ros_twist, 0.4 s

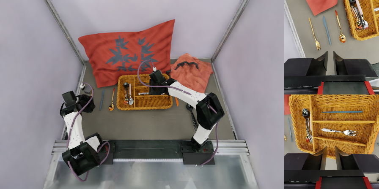R 338 -35 122, 52 28 -81, 11 -96 -26, 28. L 235 355 137, 68 -18 -71, -25 -97 1, 18. Camera -165 -2 963, 50 4 -86, 0 -100 -4

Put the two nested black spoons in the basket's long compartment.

right_twist: {linear: {x: -0.045, y: -0.107, z: -0.001}, angular: {x: -0.10, y: 0.01, z: 0.03}}
right_gripper: {position: 0.028}
left_twist: {linear: {x: 0.000, y: 0.000, z: 0.000}, angular: {x: 0.00, y: 0.00, z: 0.00}}
left_gripper: {position: 0.018}
